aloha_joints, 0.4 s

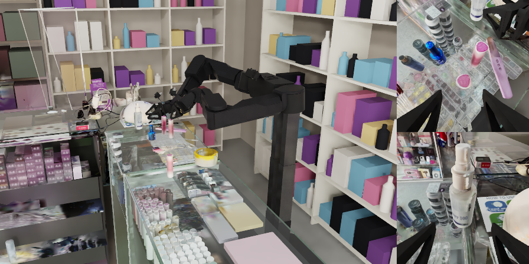R joints 77 118 -48 -106 -116 -39 -23, 532 -386 72, 95 -8 -31, -8 -100 0, 73. L joints 84 -1 -86 100 78 53 -55, 443 -169 125, 47 -47 -74, -71 -71 0, 53. Camera 987 1688 742, -32 -88 -34, -94 34 0
[1.462, -0.024, -1.507, 1.747, 1.369, 0.926, -0.967, 0.53, 1.352, 2.057, -0.835, -1.856, -2.031, -0.687, -0.410, 0.73]

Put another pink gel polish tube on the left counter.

[1.443, -0.013, -1.518, 1.722, 1.360, 0.912, -0.952, 0.54, 1.352, 2.057, -0.835, -1.856, -2.031, -0.687, -0.410, 0.72]
